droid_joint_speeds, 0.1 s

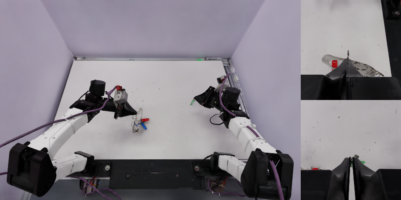R joints -5 65 33 3 -28 24, 327 -241 155, 80 40 -44, 10 -82 -56, 3. L joints -18 69 45 -16 67 34, 216 81 206, 0 -96 -27, -100 -2 7, 1. Camera -110 11 854, 52 0 -86, 0 -100 0

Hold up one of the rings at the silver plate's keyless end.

[0.65, -0.38, -0.34, 0.19, 0.71, 0.30, 1.00, 0.44, -0.29, -0.20, -0.59, -0.04, 0.51, 1.00]
